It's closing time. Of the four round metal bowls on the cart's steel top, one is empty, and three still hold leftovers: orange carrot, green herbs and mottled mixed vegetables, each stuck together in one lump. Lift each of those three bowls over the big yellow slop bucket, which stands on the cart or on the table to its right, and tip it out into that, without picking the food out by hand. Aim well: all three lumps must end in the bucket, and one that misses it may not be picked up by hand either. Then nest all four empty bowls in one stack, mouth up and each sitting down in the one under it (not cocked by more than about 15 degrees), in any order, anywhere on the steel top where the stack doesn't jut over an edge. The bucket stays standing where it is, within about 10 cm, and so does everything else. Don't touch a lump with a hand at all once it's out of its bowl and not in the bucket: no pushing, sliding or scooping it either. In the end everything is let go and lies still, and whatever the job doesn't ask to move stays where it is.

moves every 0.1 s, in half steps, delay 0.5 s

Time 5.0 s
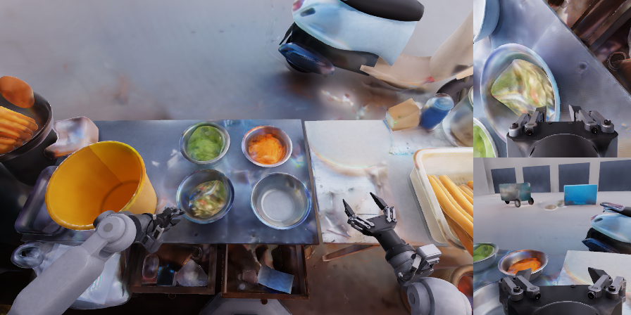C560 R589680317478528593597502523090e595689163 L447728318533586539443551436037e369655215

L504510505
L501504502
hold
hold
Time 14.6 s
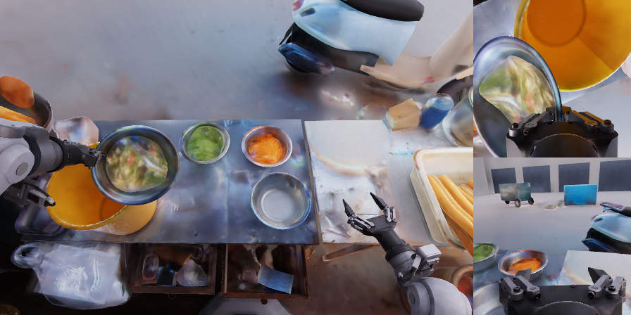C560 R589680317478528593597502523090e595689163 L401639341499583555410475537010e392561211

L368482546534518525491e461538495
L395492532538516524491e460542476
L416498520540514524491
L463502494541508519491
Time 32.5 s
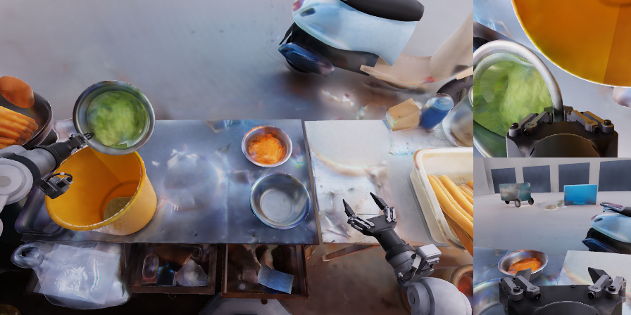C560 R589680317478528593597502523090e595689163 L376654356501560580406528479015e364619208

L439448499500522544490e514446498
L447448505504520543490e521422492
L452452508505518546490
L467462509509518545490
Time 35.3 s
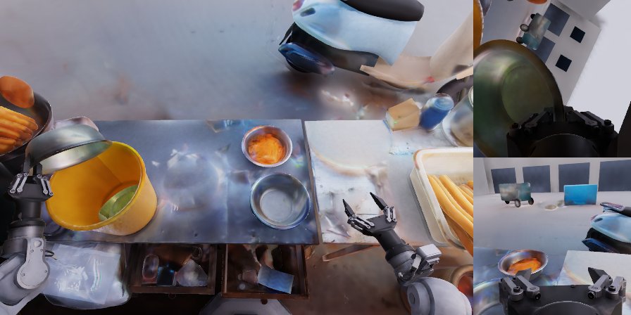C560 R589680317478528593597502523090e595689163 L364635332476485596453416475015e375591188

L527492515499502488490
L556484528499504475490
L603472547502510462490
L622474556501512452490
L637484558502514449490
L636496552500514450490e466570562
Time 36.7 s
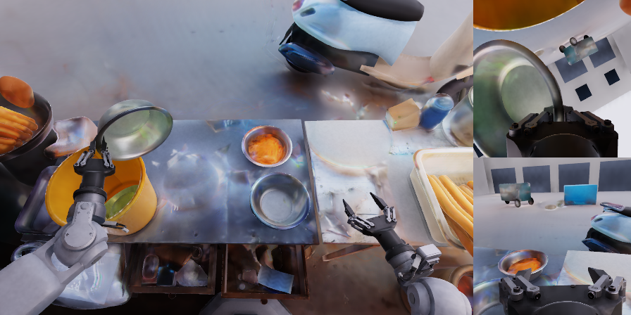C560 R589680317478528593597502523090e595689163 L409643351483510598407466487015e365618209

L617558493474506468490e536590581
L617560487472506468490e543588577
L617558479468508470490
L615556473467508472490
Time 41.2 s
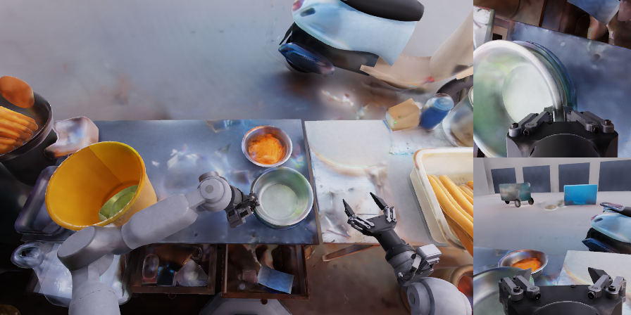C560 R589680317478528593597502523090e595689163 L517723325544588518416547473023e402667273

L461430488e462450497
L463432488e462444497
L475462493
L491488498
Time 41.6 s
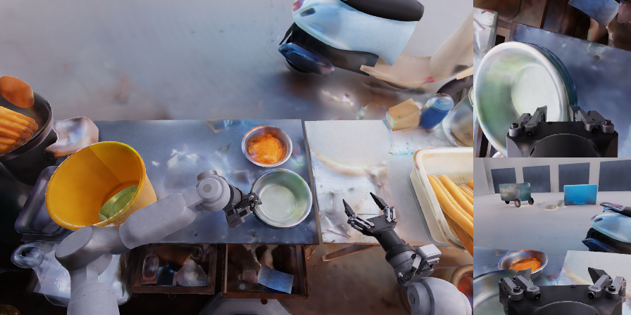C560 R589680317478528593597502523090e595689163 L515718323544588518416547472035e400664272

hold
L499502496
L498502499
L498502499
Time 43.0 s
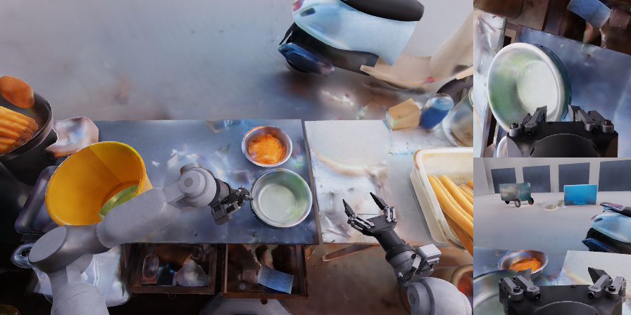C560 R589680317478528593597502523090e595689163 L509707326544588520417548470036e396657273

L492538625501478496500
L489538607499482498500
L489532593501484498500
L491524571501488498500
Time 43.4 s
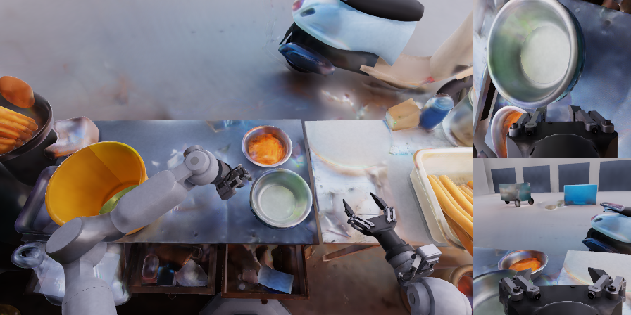C560 R589680317478528593597502523090e595689163 L508714353542587525425549457036e404659278

L490520553500490500500
L494510529
L496504509
L499500502
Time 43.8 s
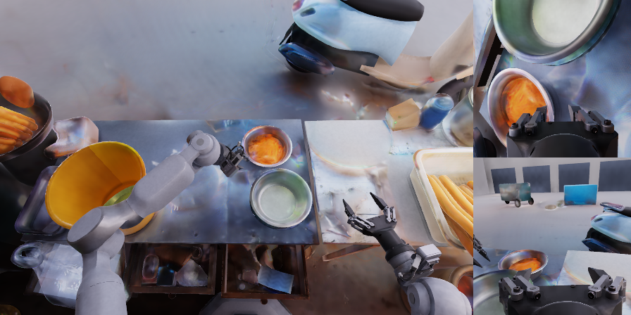C560 R589680317478528593597502523090e595689163 L507720371542586531431552450036e412661283

hold
hold
L511518509501500498500
L522536519
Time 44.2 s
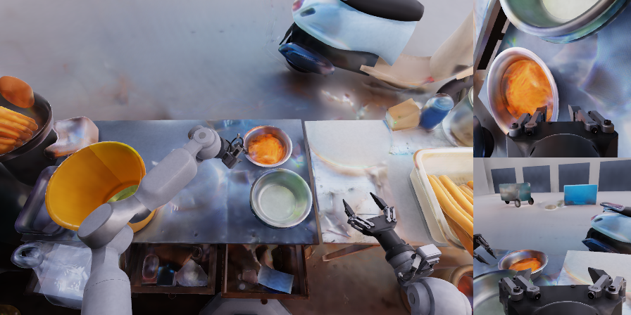C560 R589680317478528593597502523090e595689163 L506722377540586532433552447036e416661285

L526556518
L526560519
L521554517
L517548514
L510534512
L507526509
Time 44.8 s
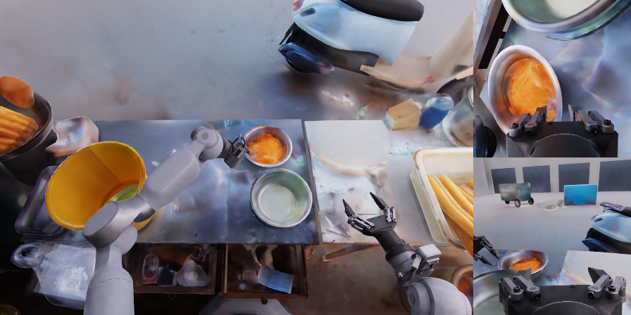C560 R589680317478528593597502523090e595689163 L510727381542585533434553448036e420662286

L503514503
L502506499
hold
hold
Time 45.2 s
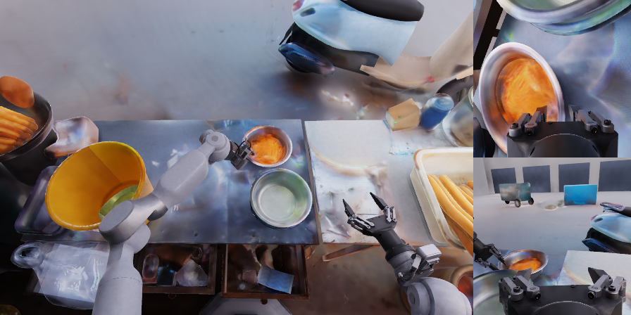C560 R589680317478528593597502523090e595689163 L514736384541585533434553447036e426664287

hold
L500502500502500499464
L500502500502500499464
L499502498500500500476
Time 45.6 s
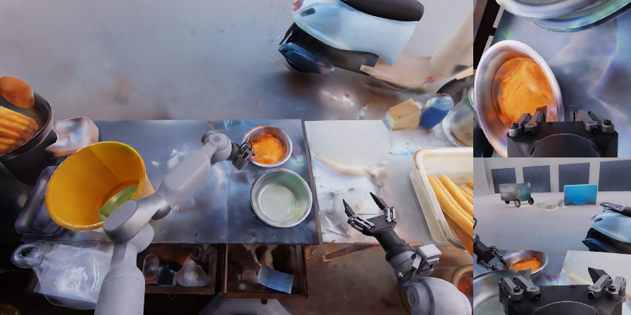C560 R589680317478528593597502523090e595689163 L514738384541585533434553447036e428665287

L500498500500500500489
L500500500500500500489
L500500500500500500489
hold
hold
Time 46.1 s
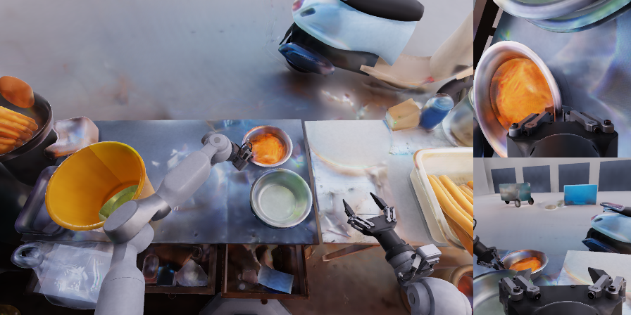C560 R589680317478528593597502523090e595689163 L514738384541585533434553447012e428665287

L500476500
L500452500
L499412504506502498490
L500380508509504495490
L494388508515506494490
L488410508519508494490
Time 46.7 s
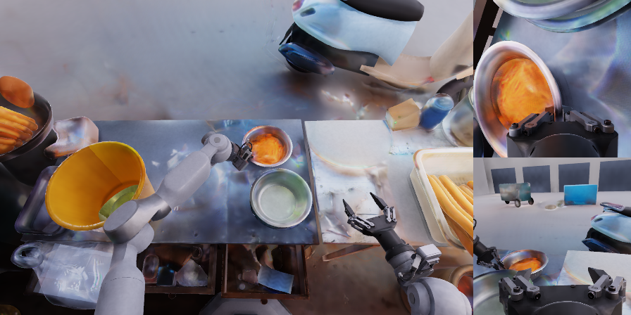C560 R589680317478528593597502523090e595689163 L513737383540586532433552447012e426664288

L492454502512506497490
L503476503505502496490
L511486503
L507488504
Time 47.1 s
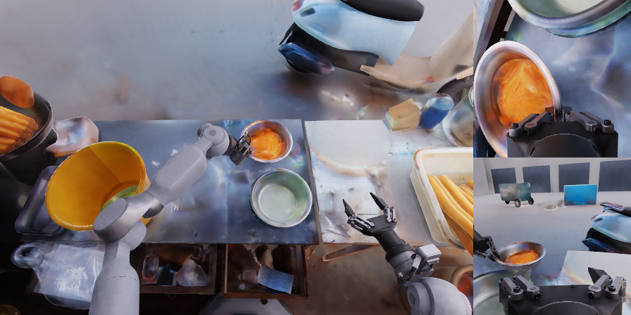C560 R589680317478528593597502523090e595689163 L511719384542583536432556452012e422660287

L505490503
L507490502
L505492503
L501496502
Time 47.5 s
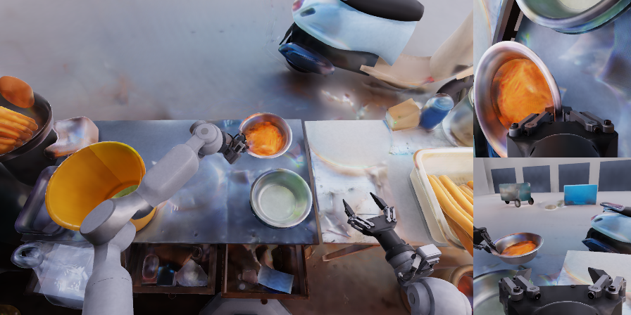C560 R589680317478528593597502523090e595689163 L510716384543582538432557454012e418659286

hold
hold
hold
L472484498510506499490
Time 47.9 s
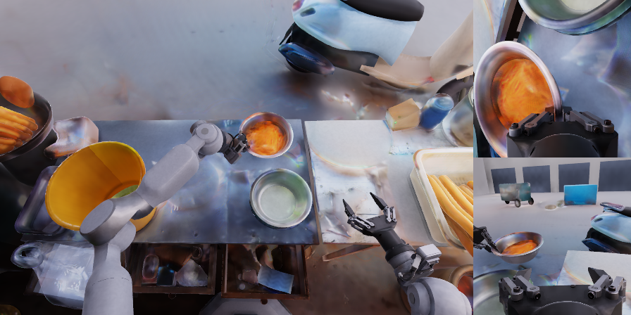C560 R589680317478528593597502523090e595689163 L510715384544581538432558455012e417659286

L443472496518510497490
L404456492526514497490
L392444485532518497490
L388436472533518499490
L391438463531514499490
L397444446525510501490
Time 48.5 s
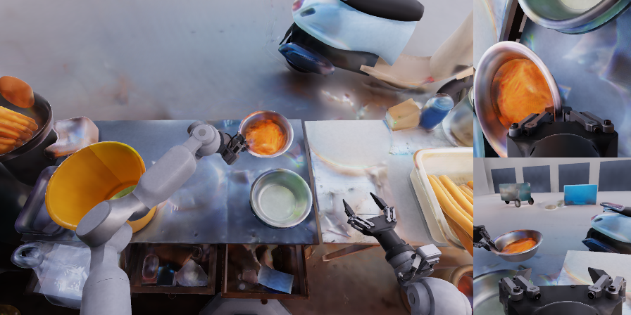C560 R589680317478528593597502523090e595689163 L505712384547578542432562461012e410658282

L398450436521506502490
L402452428516502506490e425466392
L404452426512500507490e435458392
L409446424510498507490
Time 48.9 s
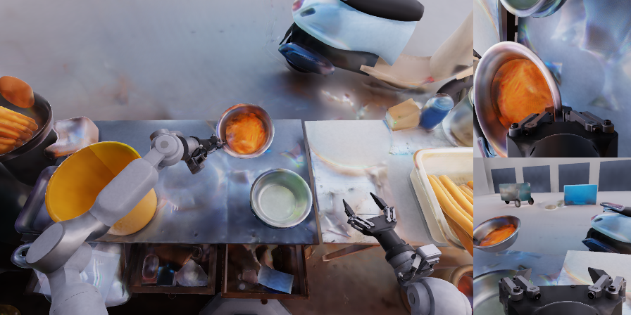C560 R589680317478528593597502523090e595689163 L483700380553566553429569485012e389654266

L409444422509496510490
L411444422506496513490
L411446422504496515490
L406448425505496517490
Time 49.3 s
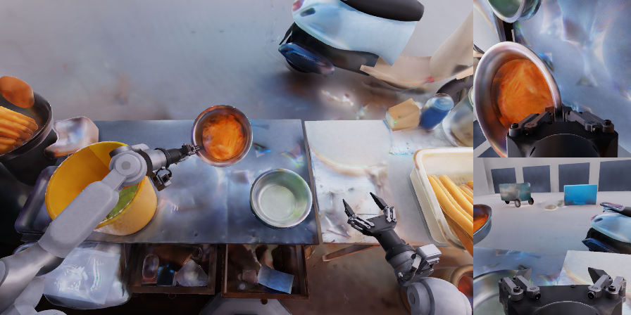C560 R589680317478528593597502523090e595689163 L462690367553560560427568495012e373646245

L404448426505498517490
L398446436502502522490
L393440447499502525490
L389430469496504528490
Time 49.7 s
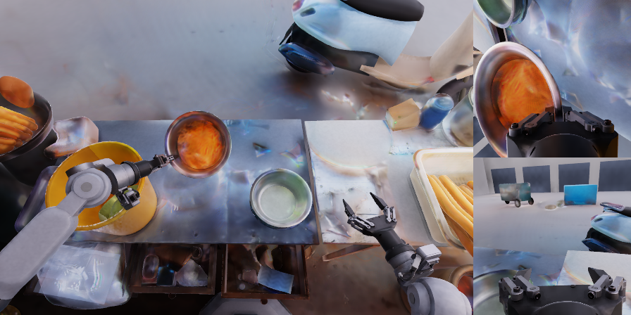C560 R589680317478528593597502523090e595689163 L442678352545562564421562496012e365632223

L383424484495508533490e526378476
L379418508495512535490e571260500
L371420514489518547490e609208533
L369416536488526560490e621240573
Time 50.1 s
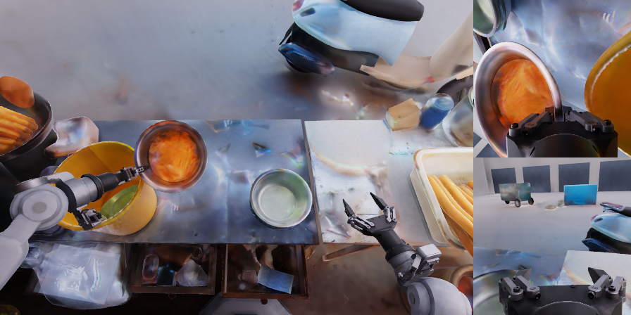C560 R589680317478528593597502523090e595689163 L420667336535569563411546499012e365614204

L373412551491528563490e606316594
L381428555499524554490e570404578
L383442550505518546490
L394450543510516543490
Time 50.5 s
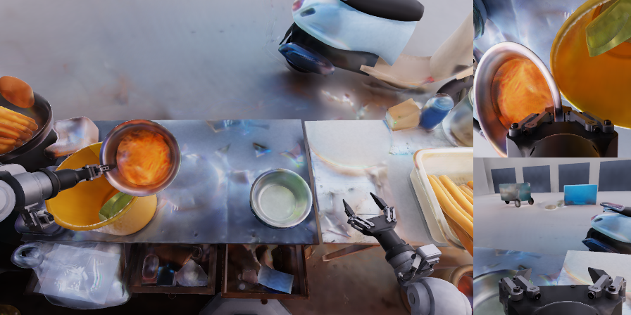C560 R589680317478528593597502523090e595689163 L402656334527575560405532502012e372595202

L403450540515516544490e541462526
L416460533519514543490e536466508
L417470522521512544490
L432486516522512541490
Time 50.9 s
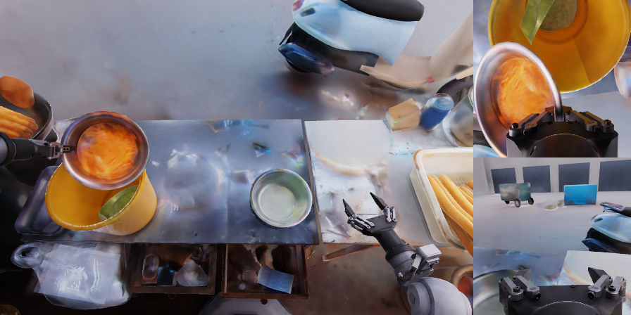C560 R589680317478528593597502523090e595689163 L377640345504583556403489523012e389565213

L448490513526512540490
L465494510528510538490
L474500505529508535490
L497504488532504530490
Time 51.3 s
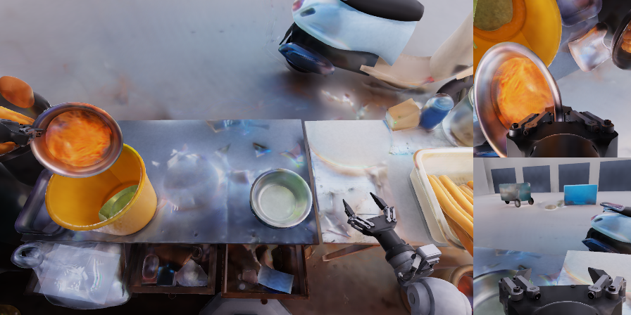C560 R589680317478528593597502523090e595689163 L363632351489574566413461530012e392562214

L511506472534500525490
L529510456533500522490
L533510447533500522490
L538514443531500520490
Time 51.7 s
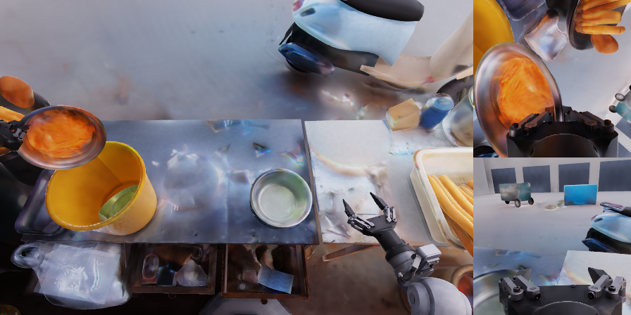C560 R589680317478528593597502523090e595689163 L354630354475551582433429524012e389565206

L537518441531500520490
L533520447528500517490
L526524453523498514490
L519520463518498513490e483514520
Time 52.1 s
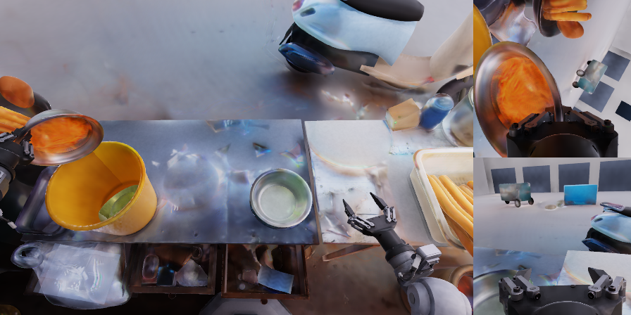C560 R589680317478528593597502523090e595689163 L360630346469524592447415505012e387568198

L513522471513498511490
L503518482506498505490
L496512493
L493502496
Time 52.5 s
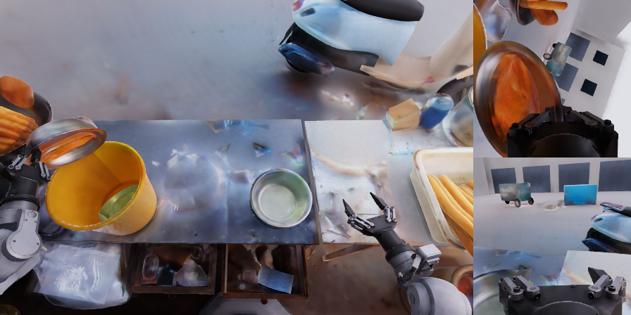C560 R589680317478528593597502523090e595689163 L366631337468503595458410488012e385571196

L493500496
L493500496
L491500498
L493500498
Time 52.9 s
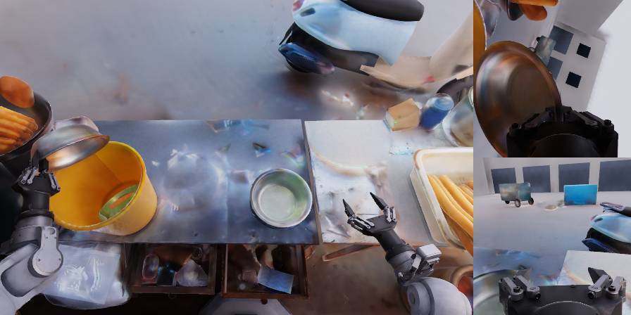C560 R589680317478528593597502523090e595689163 L369634334468496595462409483012e383573199

L496500499
hold
hold
hold
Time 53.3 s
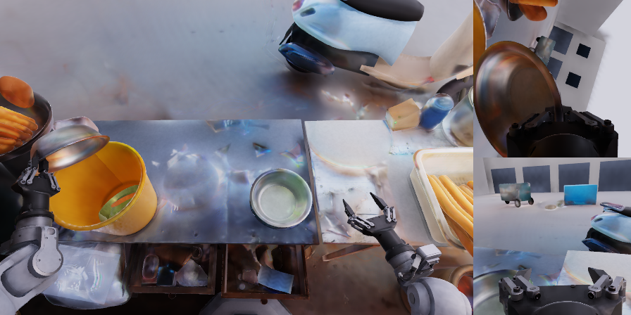C560 R589680317478528593597502523090e595689163 L368634334467496594462409483012e383573199

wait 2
L523490516501506487490
L549480534499510473490
L586470552500516458490
L609470562500520450490
L622484563502518448490
L623498558502516448490
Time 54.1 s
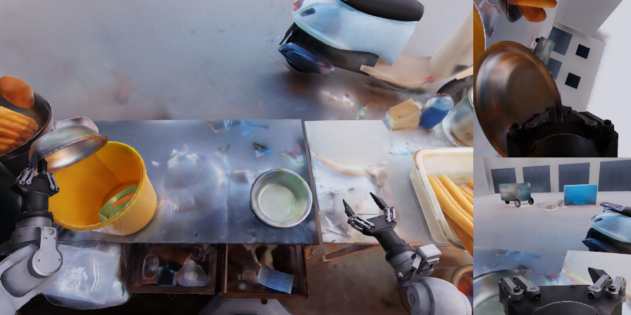C560 R589680317478528593597502523090e595689163 L370635336468500595456411485012e382575198

L629526544498514449490
L626540534492510450490
L626556524488508451490e454612565
L621556517486508452490e459648568
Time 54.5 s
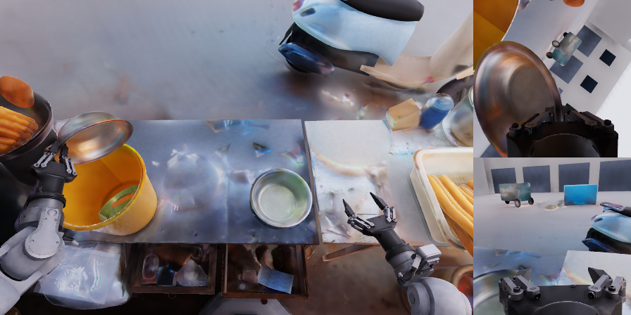C560 R589680317478528593597502523090e595689163 L387632346478508597430429490012e378581199

L621564509483508455490
L620562505483508455490
L627562499480506452490e543732585
L631556493479506456490e548622586
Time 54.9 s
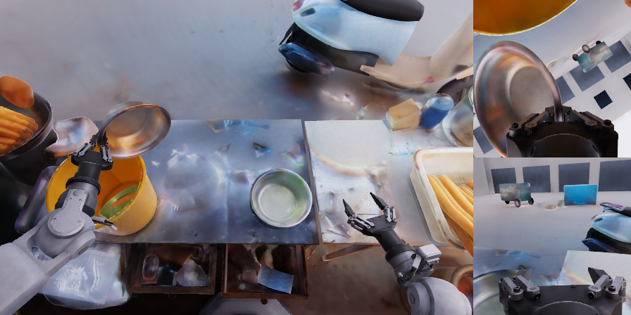C560 R589680317478528593597502523090e595689163 L413642354490522597408461499012e368613211

L620552484477504465490
L624560475475504464490
L624554468473504464490e546546572
L621552463470502467490e542526573
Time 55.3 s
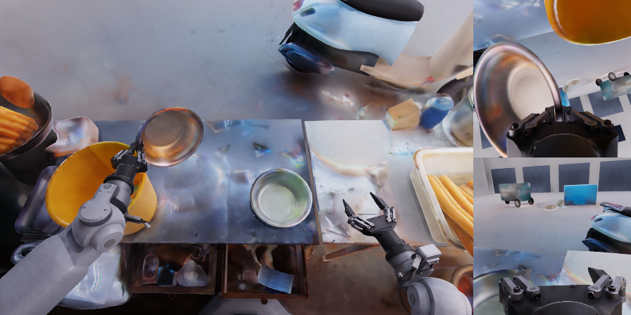C560 R589680317478528593597502523090e595689163 L436658354502538592401492506012e369651225

L618546462469502471490
L623546458467504472490
L620544455467504472490e551516569
L618542454467502472490e543502563
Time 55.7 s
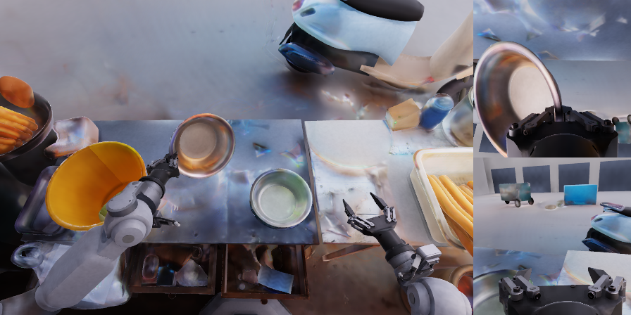C560 R589680317478528593597502523090e595689163 L459671348514554583402518505012e380668241

L613546453464502477490
L618550454462504478490
L616552456458504479490e553502555
L611554460454504478490e547488555
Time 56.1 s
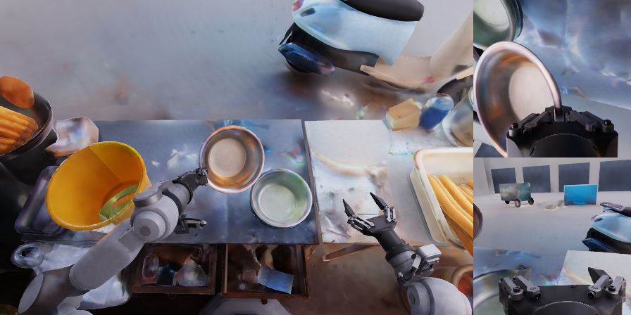C560 R589680317478528593597502523090e595689163 L482681339527569568408538498012e391674254

L584546474458504483490
L567544481461504486490
L543532490471502492490e514480527
L531524493479502493490e495466524
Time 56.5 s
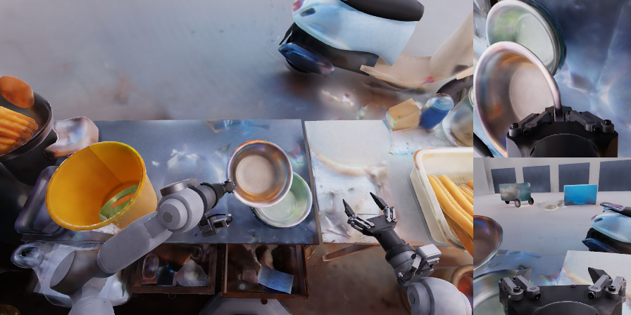C560 R589680317478528593597502523090e595689163 L505692329540580544415550486012e401676264

L511510501491500496490
L504502501
L504496499
L504496499
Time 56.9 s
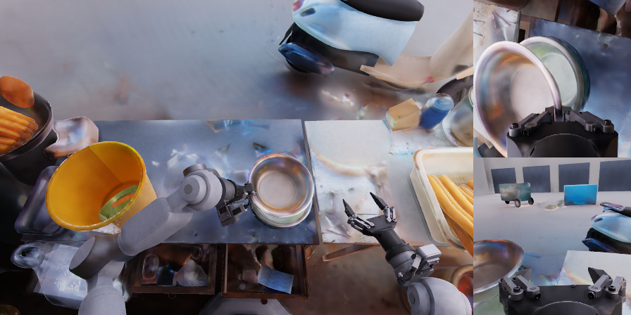C560 R589680317478528593597502523090e595689163 L517700325548585523418552476012e407675270

L504496499
L504496499
hold
hold
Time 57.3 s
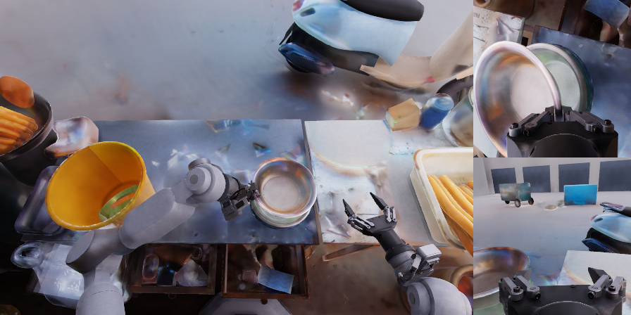C560 R589680317478528593597502523090e595689163 L518701325549585520419553473012e406673271

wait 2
L502520499501500496490
L504540499501500489490
L499562496500500492490e468506468
L497568497498500494490e472502475
L495562497
L497552497
L499536496
L499526498
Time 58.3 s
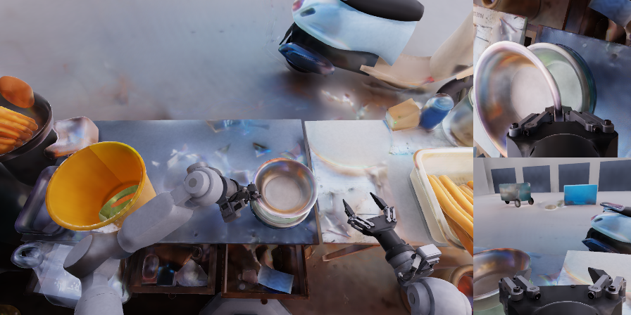C560 R589680317478528593597502523090e595689163 L519707325554581521423558474012e404674268

L500514500
L498508501
hold
hold
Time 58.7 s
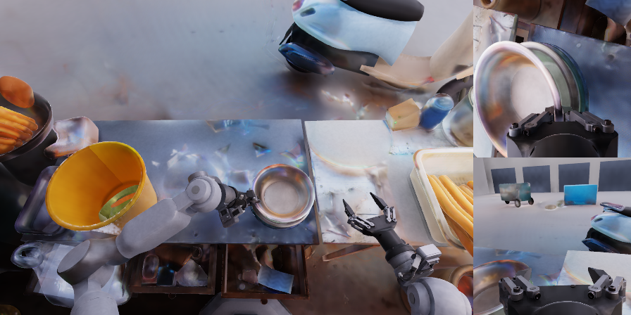C560 R589680317478528593597502523090e595689163 L519717325555581520423558474012e401675265

hold
L500500500501500502525
L502496499501500502525
L493482496500500500521
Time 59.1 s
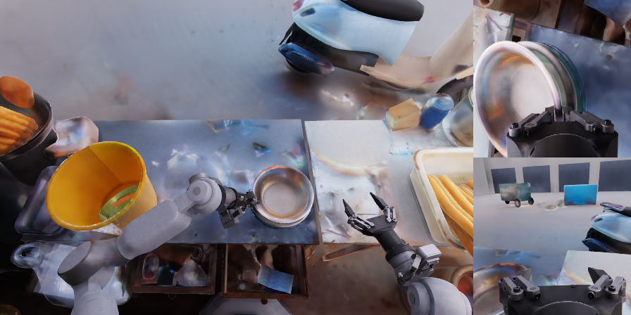C560 R589680317478528593597502523090e595689163 L519718325555581520423558474012e401676265

L481472493500500500507
L466454491
L459440487
L454436486
L454438486
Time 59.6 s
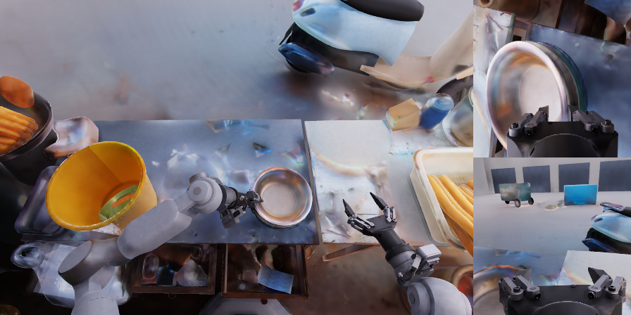C560 R589680317478528593597502523090e595689163 L518716325555581520423558474034e400674264

L456430486e459446495
L459418487e460438499
L467434493
L480456495
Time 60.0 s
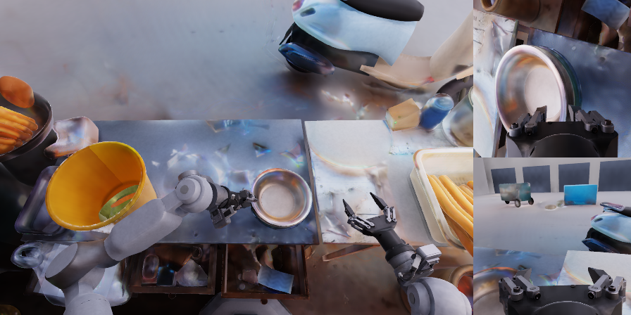C560 R589680317478528593597502523090e595689163 L511707322555581520423558474036e395670263

L489480497
L496492499e492484500
Le494486502
hold
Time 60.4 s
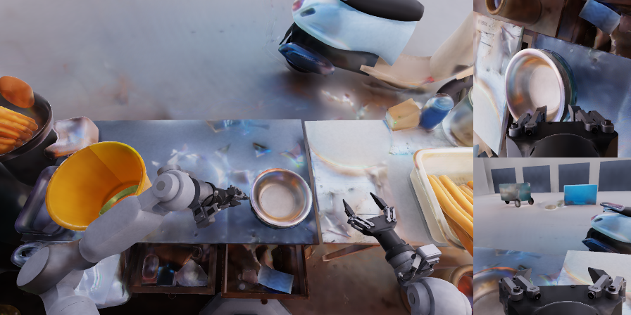C560 R589680317478528593597502523090e595689163 L503693319555581520423558474036e388662262

hold
hold
hold
hold
